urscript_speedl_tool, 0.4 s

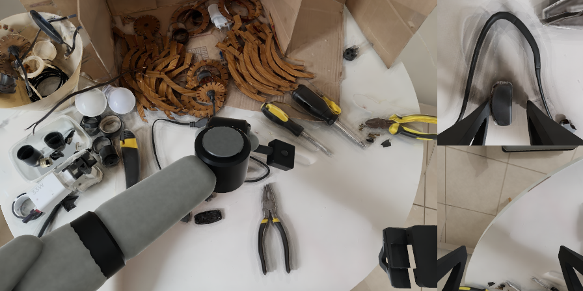R 264 468 28, 0 100 0, -100 0 3, 89. L 11 590 208, 0 100 -1, -15 -1 -99, 36. Camera 603, -1 92 39, 100 1 0

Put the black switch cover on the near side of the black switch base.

speedl(in_tool([0.000, 0.000, 0.000, 0.00, 0.00, 0.00]), a=5) # right
rq_move(3) # right
speedl(in_tool([0.004, -0.003, 0.007, 0.00, 0.00, 0.00]), a=5) # left
rq_move(153) # left
